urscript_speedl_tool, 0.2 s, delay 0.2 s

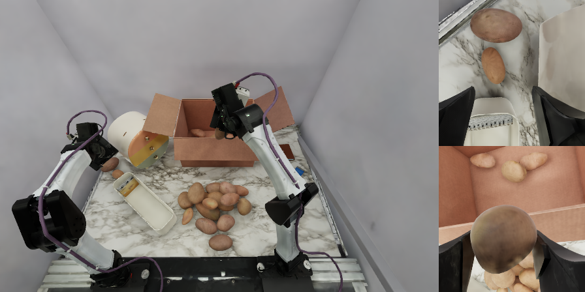R 19 505 502, -4 62 78, 95 26 -16, 61. L -515 685 467, -44 76 48, 60 -15 79, 65. Camera 851, 0 78 62, 100 0 0

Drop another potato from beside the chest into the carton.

speedl(in_tool([0.000, 0.000, 0.000, 0.00, 0.00, 0.00]), a=5) # right
rq_move(201) # right
speedl(in_tool([-0.019, -0.006, 0.027, 0.03, -0.02, -0.02]), a=5) # left
rq_move(76) # left
